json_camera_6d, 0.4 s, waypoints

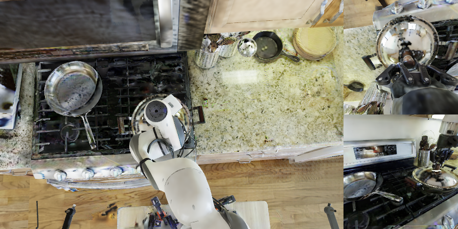R -45 22 1279, 0 9 100, -100 -6 1, 42. Camera 1421, 0 -25 -97
{"arm": {"position": [-0.045, 0.022, 1.279], "rotation": [-0.063, 0.994, -0.093, -0.998, -0.063, 0.011], "gripper": 0.042}}

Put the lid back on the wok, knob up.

{"arm": {"position": [-0.046, 0.017, 1.279], "rotation": [-0.058, 0.995, -0.076, -0.998, -0.058, 0.009], "gripper": 0.002}}
